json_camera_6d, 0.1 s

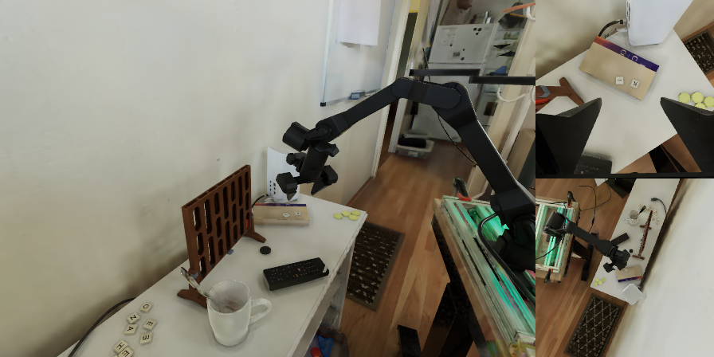R 106 51 814, -18 71 68, 90 -16 41, 85. Camera 502, 1 -91 -41
{"arm": {"position": [0.106, 0.051, 0.814], "rotation": [-0.402, -0.686, 0.607, 0.897, -0.163, 0.410], "gripper": 0.085}}

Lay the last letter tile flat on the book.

{"arm": {"position": [0.112, 0.046, 0.806], "rotation": [-0.402, -0.686, 0.606, 0.897, -0.165, 0.409], "gripper": 0.085}}
